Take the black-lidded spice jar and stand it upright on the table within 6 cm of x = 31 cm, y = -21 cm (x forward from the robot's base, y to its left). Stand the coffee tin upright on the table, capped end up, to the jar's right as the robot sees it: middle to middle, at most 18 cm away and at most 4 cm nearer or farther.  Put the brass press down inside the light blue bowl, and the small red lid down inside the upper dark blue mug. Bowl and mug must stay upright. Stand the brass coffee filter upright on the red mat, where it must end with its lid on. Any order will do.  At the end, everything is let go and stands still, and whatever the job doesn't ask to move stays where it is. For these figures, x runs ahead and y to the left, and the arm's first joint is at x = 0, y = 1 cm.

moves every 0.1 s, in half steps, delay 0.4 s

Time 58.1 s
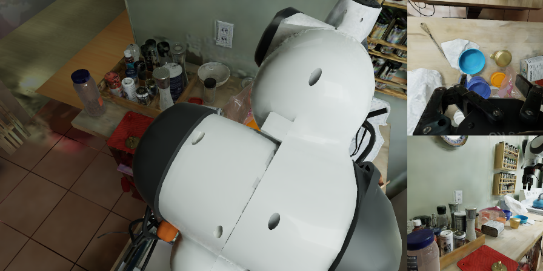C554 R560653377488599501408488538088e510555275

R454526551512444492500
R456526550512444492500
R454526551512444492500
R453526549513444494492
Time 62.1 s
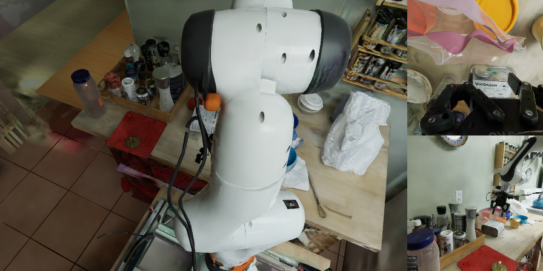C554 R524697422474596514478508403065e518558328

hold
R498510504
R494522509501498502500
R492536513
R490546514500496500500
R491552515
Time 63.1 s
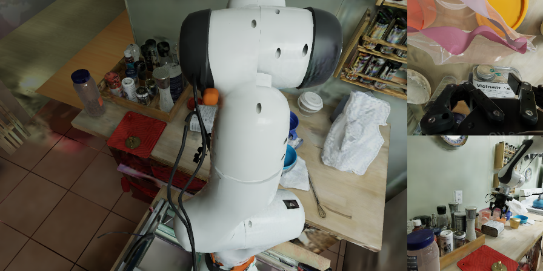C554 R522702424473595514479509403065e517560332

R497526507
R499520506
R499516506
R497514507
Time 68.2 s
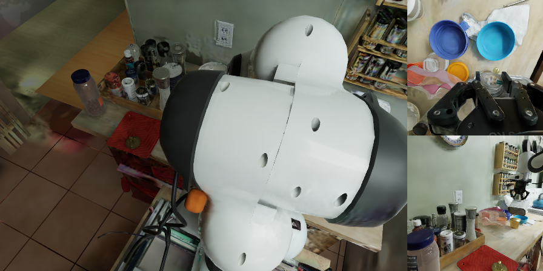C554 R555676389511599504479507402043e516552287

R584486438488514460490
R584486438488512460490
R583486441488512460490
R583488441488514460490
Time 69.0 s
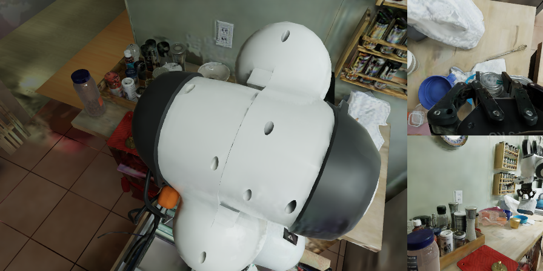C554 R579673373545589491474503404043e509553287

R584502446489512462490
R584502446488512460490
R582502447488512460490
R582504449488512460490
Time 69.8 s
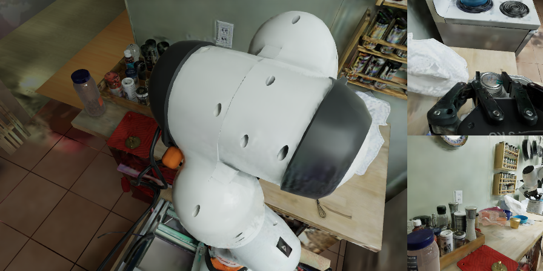C554 R603675356571566474466499406043e511552297

R588512462492508462490
R586518463494506468490
R586520463495504474490
R567514475500502481490
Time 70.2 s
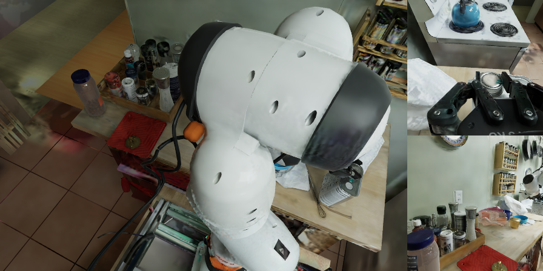C554 R614676346579550465461497408043e519552305

R562516479503502486490
R556514483504500488490
R554514484505500490490
R545508488505498490490
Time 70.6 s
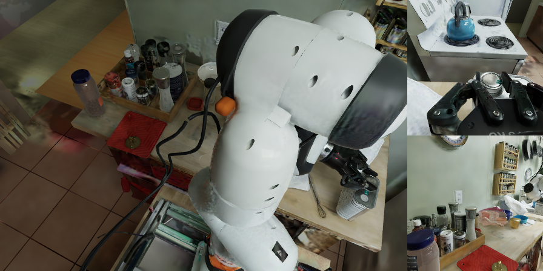C554 R623680339583538460458497409043e529554313

R534512494505498490490
R524514501505498492490
R518516505505498492490
R518514505505498492490
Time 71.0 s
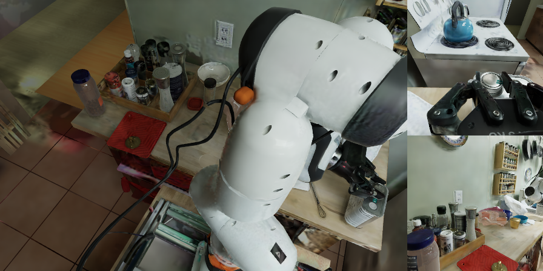C554 R629684335584536459457497410043e536556316

R518512505505498490490
R518510502505498490490
R518508502505498490490
R517506504503498491490
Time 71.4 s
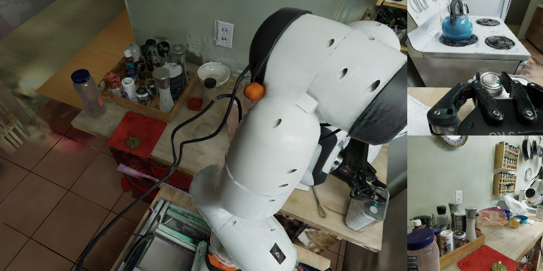C554 R631687334583537459457497410043e539558318

R515502505503498491490
R513502506505498492490
R513502506505498492490
R512502507505498492490
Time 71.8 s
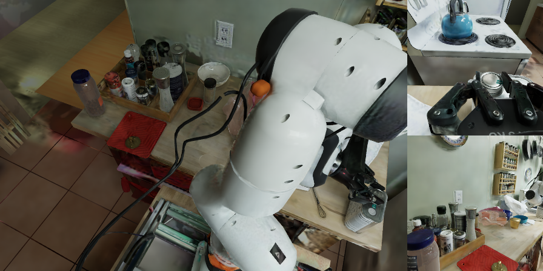C554 R631690334584536459457497410043e542559320

R512502507506498494490
R510502505506498494490
R509502506504498495490
R508502505504498495490
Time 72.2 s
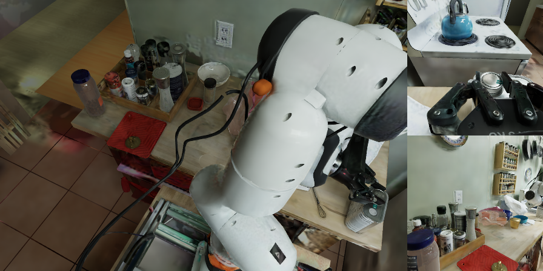C554 R632690334584536458457497410043e542559320

R506502506
R505502504
R502502503
hold
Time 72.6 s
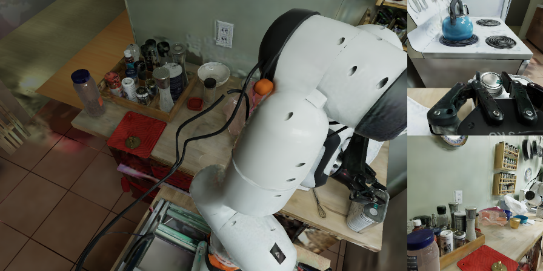C554 R632690334584535459457499410043e543560321

hold
hold
hold
R498500501500500500522
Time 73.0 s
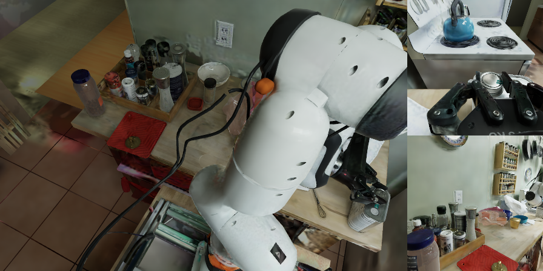C554 R633690334585534460457500410043e543560321

R498500501500500500522
R498500501500500500522
R501498502500500500514
R501496502498498501505
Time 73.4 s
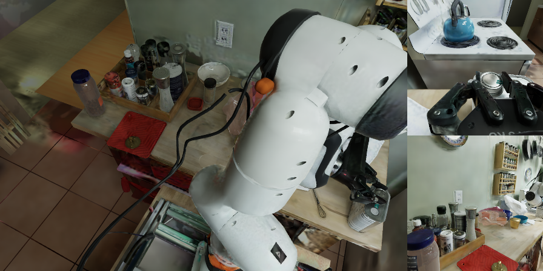C554 R633690334585534460457500410043e543560321

R501496502
R500496500
R499496498
R499496498
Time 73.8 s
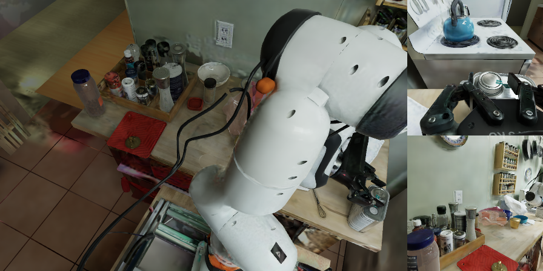C554 R633690334585534460457501410064e544560322

R499496498
R499496498
R499496498
R499496498
R499496498
R499496498
R499496498
hold
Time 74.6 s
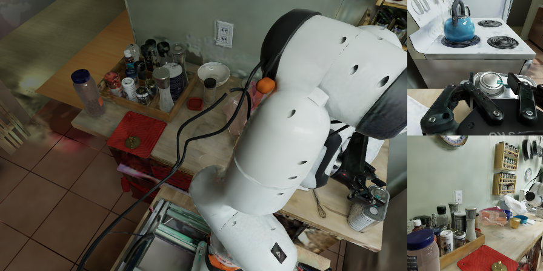C554 R633690335585534460458501409064e544560322

hold
hold
R498502497
R498502497
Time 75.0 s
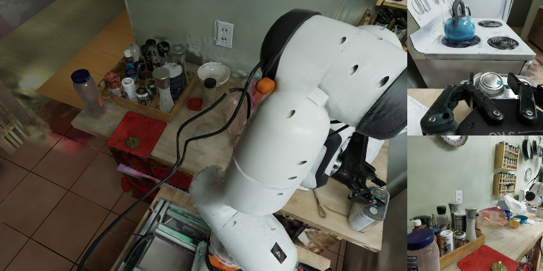C554 R633690335585534460458500409064e544560321

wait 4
R490486499
R478472500
R468446506
R460424512
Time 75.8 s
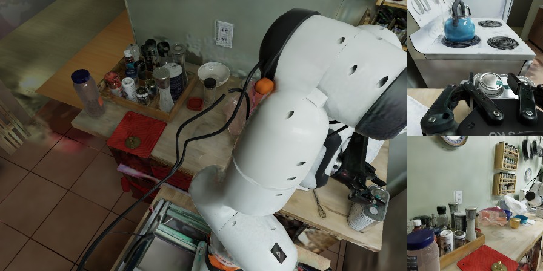C554 R633690335585534461458500409064e543559321

R443420525
R429424537
R414444544
R408460545
R405476545
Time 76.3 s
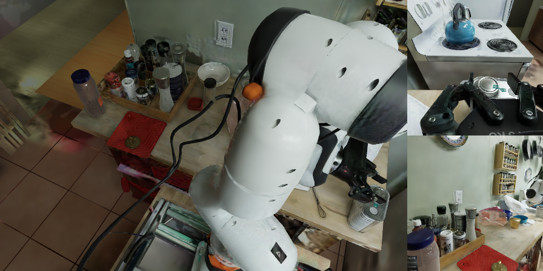C554 R631684335585534461458500409064e537557317

R407482541498504497500
R408486538497506495500
R408490538495506496500
R409492540495506496500
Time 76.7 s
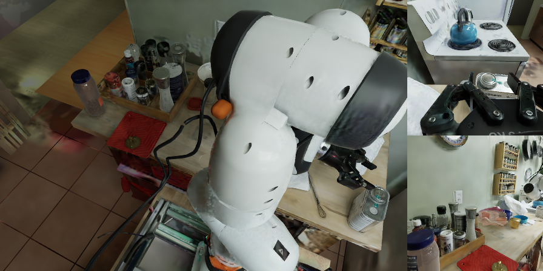C554 R620676343585536462459501409064e526554312

R410494542495506496500
R411496543495506496500
R411500546497506495500
R410504549496502498500
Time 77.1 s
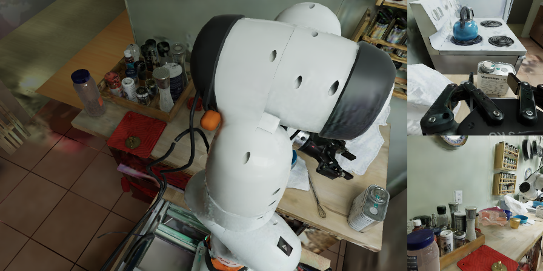C554 R607676350585537463460501409064e522553312

R409510551497498499500
R409514551500488504508
R409516551503480508508
R407518548503472512511
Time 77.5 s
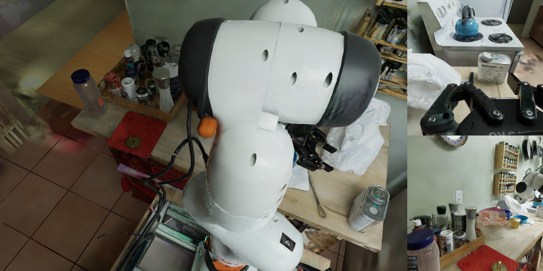C554 R595676356586537464461501408064e519553313

R405518545503468515500
R405516538502464518508
R406512535502464518500
R406512532502462518507
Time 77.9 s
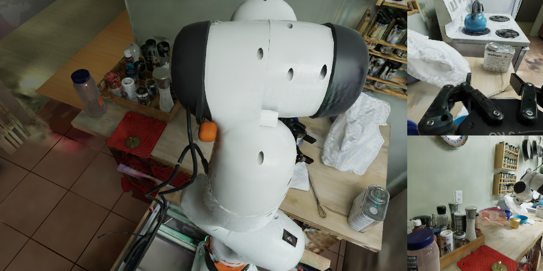C554 R583678365588540472470501405072e516553314

R406514532501462516500
R405516530499462517507
R408520531498460516500
R409522528496460517500
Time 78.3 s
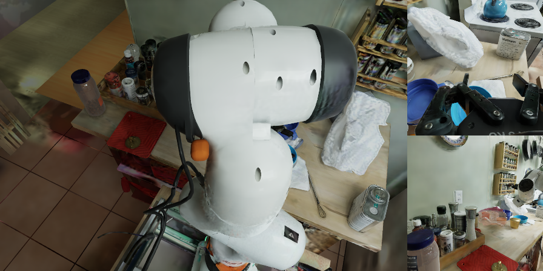C554 R570682373587549490489501401080e512553309

R410524527496460517500
R410528527495458515500
R413530523495458515500
R436522515497470509500
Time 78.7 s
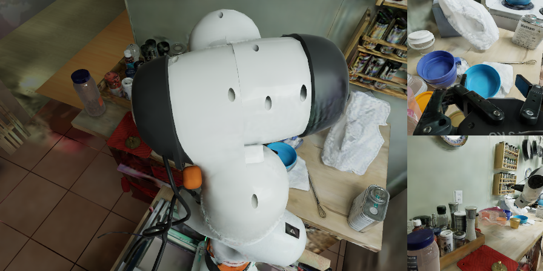C554 R556685378582557508509501400087e508552302

R444522513497474507500
R447522513497476507500
R447524513497476507500
R456522509496482505500
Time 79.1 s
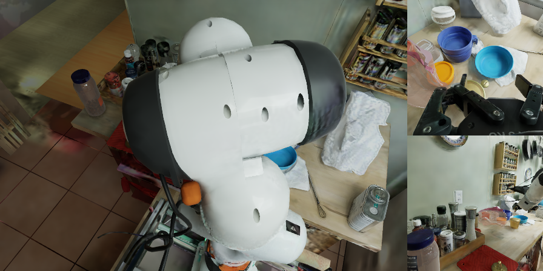C554 R543690382572565522529501404087e507552298

R462524508498488504500
R467524507498492504500
R468526509499494503500
R469526511
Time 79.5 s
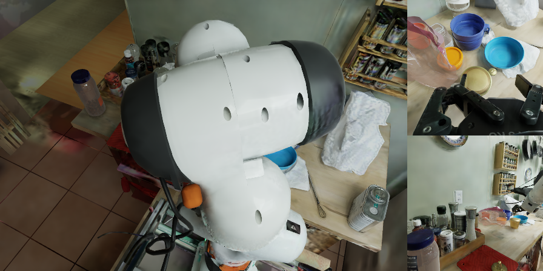C554 R537693384567568530540501408087e506552298

R470526512501498502500
R469526515502498503500
R470524517
R473520517
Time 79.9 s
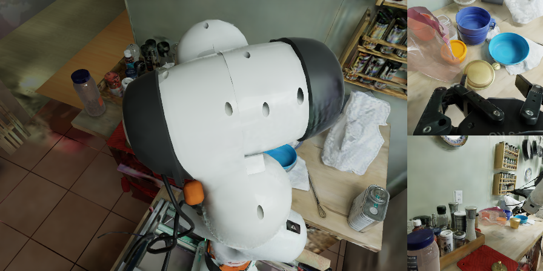C554 R534695384564570532545500411087e507552299

R475516516
R479512516
R484508515
R485508514
